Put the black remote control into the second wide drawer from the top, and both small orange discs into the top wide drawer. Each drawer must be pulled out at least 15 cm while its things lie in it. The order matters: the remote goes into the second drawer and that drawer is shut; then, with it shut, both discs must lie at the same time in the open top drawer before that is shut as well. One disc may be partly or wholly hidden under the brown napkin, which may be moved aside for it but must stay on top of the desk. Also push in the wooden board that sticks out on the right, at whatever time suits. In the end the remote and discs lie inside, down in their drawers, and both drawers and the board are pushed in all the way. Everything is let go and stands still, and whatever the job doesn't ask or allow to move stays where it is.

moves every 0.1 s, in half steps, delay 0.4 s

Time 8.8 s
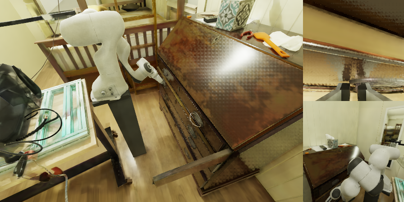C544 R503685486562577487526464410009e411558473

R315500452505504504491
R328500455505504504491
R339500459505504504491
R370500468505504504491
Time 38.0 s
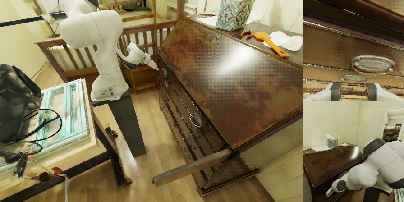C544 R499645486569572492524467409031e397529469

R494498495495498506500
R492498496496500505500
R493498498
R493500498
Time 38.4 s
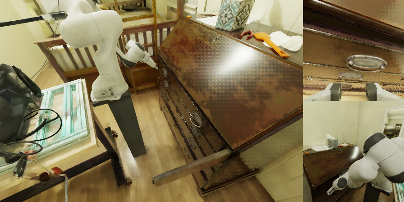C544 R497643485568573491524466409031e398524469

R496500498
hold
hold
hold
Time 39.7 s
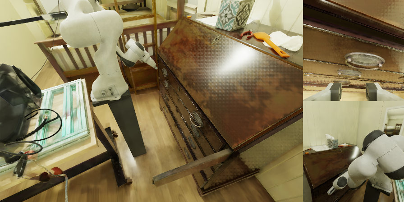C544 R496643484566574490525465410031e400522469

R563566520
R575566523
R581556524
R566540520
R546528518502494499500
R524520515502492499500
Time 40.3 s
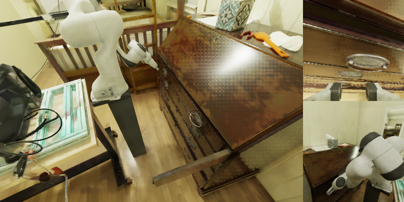C544 R503649486566574488523465409031e405526472

R510514513503492500500
R504512509503492500500
R503510508503494500500
R505510506502494499500
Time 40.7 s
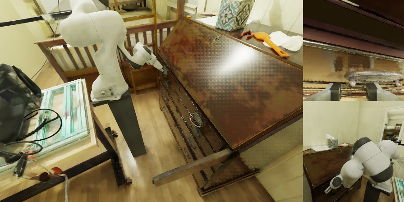C544 R510651487566574487522465409031e410531475

R505510506502494499500
R505508504
R504506502
R504504502
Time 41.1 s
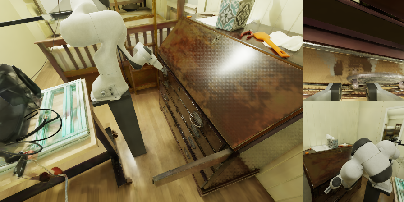C544 R510652488566574489523465409031e411532475

hold
hold
R501496502
R500496500
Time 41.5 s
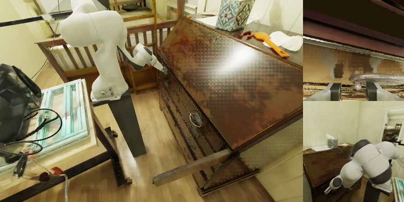C544 R510653488567574490525465410031e411534475

R500496500
R500496500
R499496498
R499496498
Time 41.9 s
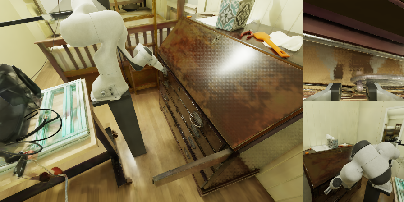C544 R511653488567574490525465410031e411534475

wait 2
R499498498500500500489
R499496498498500501489
R499496498498500501493
hold
R499498498500502500495
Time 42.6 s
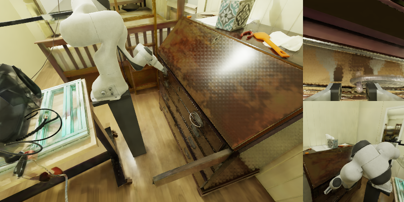C544 R511653488567574491525465410018e411534475

hold
hold
R500498500
R502498499500502500494
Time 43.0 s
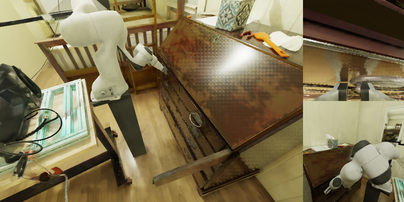C544 R511653489567574491526465410014e411534475

R502498499498502501494
R500500500500500500491
R500500500500500500492
R500500500500500500492
hold
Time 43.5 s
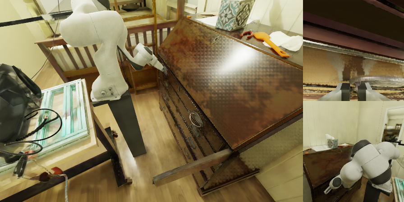C544 R511653488567574490525465410009e411534475

hold
R493500498
R486500495
R458500487
R429500479
R386500469
R350500458
R325500452
R316500449
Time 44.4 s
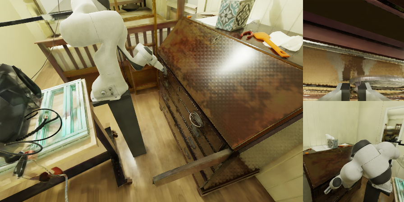C544 R508653488567574490525465410009e406533473

R321500450
R332500454
R371500465
R402500474
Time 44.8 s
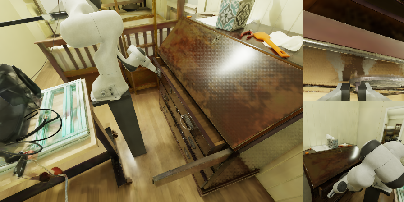C544 R488653482567573490525465410009e393530466

R442500486
R472500493
R489500498
R496500501
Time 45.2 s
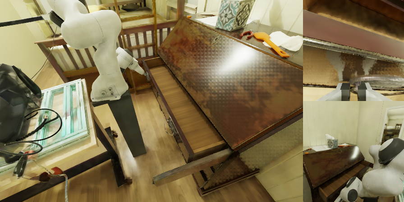C544 R470653477567573490525465410009e381526458

R496500501
R496500501
R496500501
R496500501
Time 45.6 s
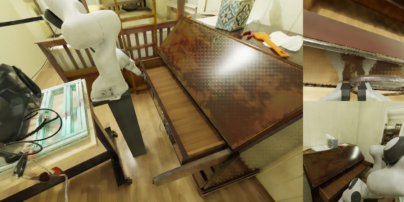C544 R467653476567574490526465410009e379524455

R496500501
R496500501
R496500501
R496500501
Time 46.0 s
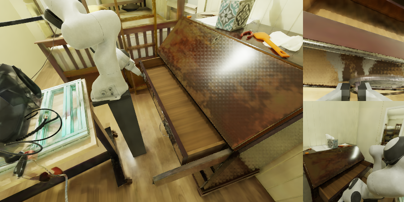C544 R467653476567574490524466409009e379524455

hold
hold
hold
hold
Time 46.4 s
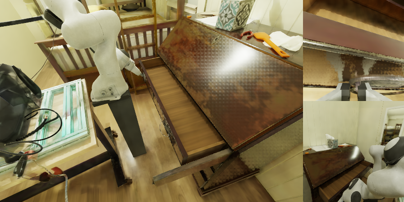C544 R467653476567574490524466409009e378524455

hold
R501500502501500502528
R503500500501500502528
R503492500501500502525
R504484499
R500454497
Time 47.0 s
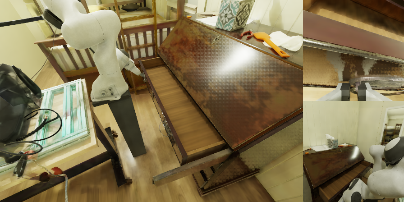C544 R466653476567574490525465410011e378524454

R498426497
R484392502500496507500
R469370506499492518500
R493354528497486530500
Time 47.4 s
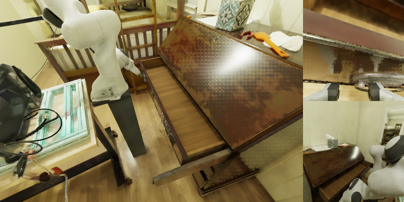C544 R464650477566575491526466410035e378519452

R524344545495484536500
R570346562493488538506
R602354571495490536506
R624366577495494534506
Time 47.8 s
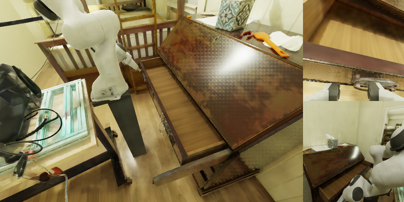C544 R461637481563577495533467412035e381506448

R636374583497494530500
R642380588501494524500
R647382591502492519500
R655382588502492516500
